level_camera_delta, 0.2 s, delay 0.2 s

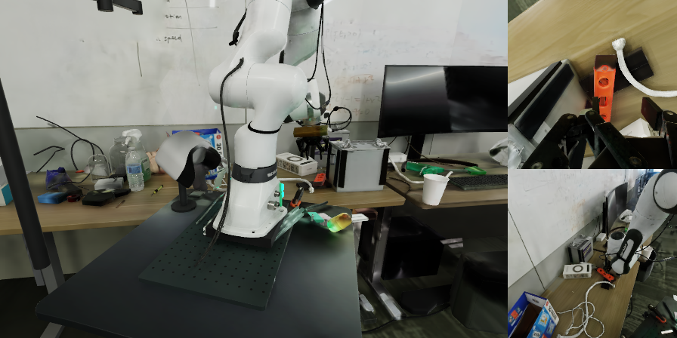R 270 368 1222, 19 97 17, -94 13 32, 56. Camera 525, 0 33 94, 100 0 0

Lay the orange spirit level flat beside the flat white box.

R514521511502500498501
